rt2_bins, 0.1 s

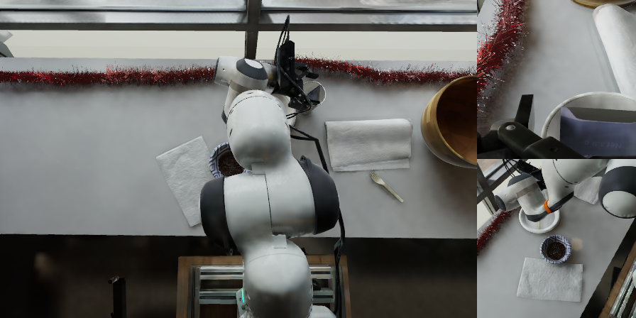R 647 -180 129, -3 -94 -34, -100 4 0, 88. Camera 265 83 940, 19 0 -98, -1 -100 0

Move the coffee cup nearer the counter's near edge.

0 128 128 128 128 128 128 0
